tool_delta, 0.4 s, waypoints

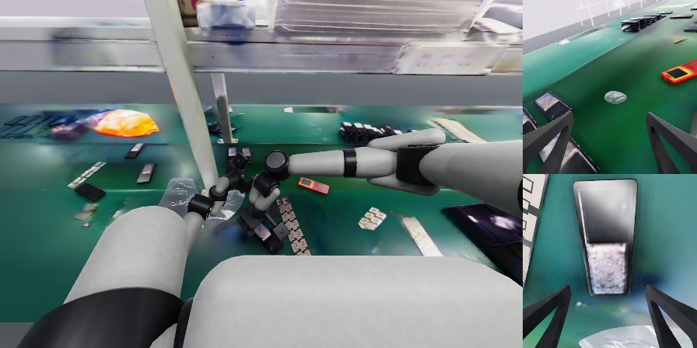R -4 525 265, 0 100 0, -75 1 -66, 80. L -35 467 465, 64 25 72, 70 18 -69, 80. Base. Camera 566, 0 72 69, 100 -1 0

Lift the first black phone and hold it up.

R494495507501500498493 L500500500500500500501 B500500500
